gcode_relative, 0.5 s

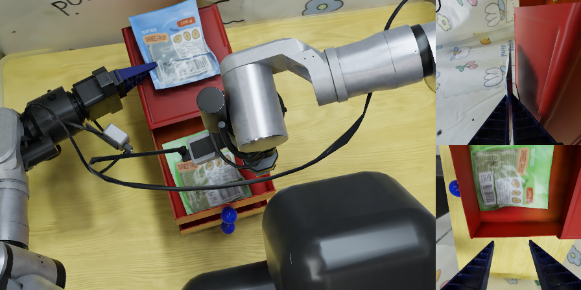R 301 -9 259, 1 0 -100, 100 9 1, 55. L 488 135 250, 26 -96 -6, 1 6 -100, 6. Camera 48 109 1266, 26 -6 -96, -21 -98 0

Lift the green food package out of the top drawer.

T1 G91 G1 X7.0 Y15.2 Z-31.0 A0.5 B0.6 C0.0 S56.1
T2 G91 G1 X0.0 Y0.0 Z-0.6 A0.0 B0.0 C0.0 S0.0
